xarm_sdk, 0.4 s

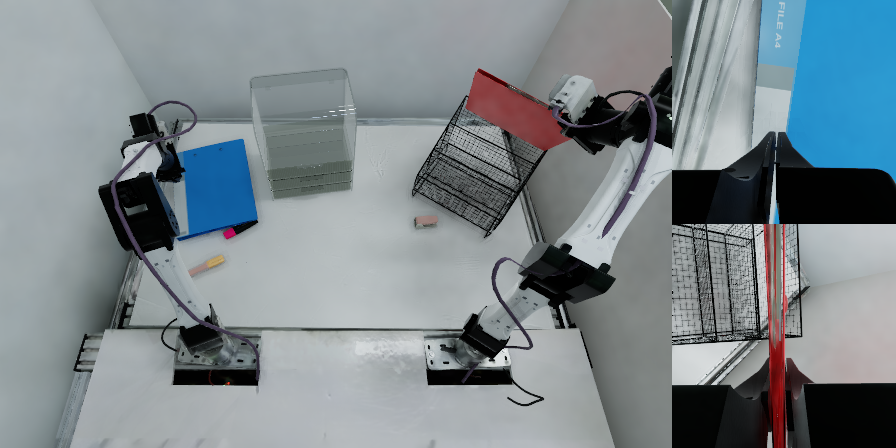R 354 -439 414, 76 28 -59, 64 -50 58, 6. L 472 489 80, 47 19 -86, 38 -93 0, 0. Camera -166 17 965, 48 0 -88, 0 -100 0
right.set_servo_cartesian([353.6, -439.4, 413.6, 135.4, -34.0, 80.6])
right.set_gripper_position(59)
left.set_servo_cartesian([471.8, 489.0, 80.2, -179.9, -30.8, 22.1])
left.set_gripper_position(0)

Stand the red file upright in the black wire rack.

right.set_servo_cartesian([369.7, -442.6, 389.1, 140.8, -34.6, 76.9])
right.set_gripper_position(0)
